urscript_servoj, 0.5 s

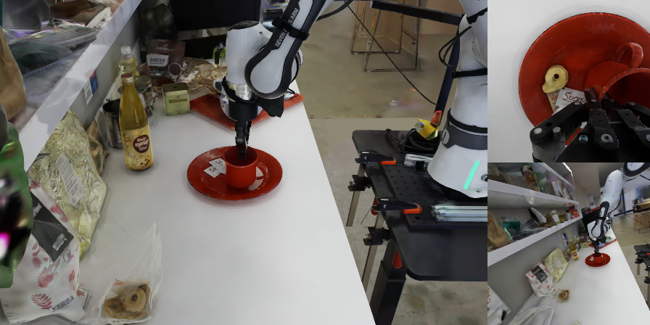R joints -4 28 -7 -129 10 156 -13, 528 -104 72, 1 1 -100, 11 99 1, 7. Camera 527 891 701, 0 -84 -55, -100 0 0
servoj([-0.0691, 0.4867, -0.1231, -2.2447, 0.1714, 2.7281, -0.2217])
rq_move(234)

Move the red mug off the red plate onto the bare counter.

servoj([0.0115, 0.3391, -0.1604, -2.3160, 0.1204, 2.6420, -0.1254])
rq_move(255)
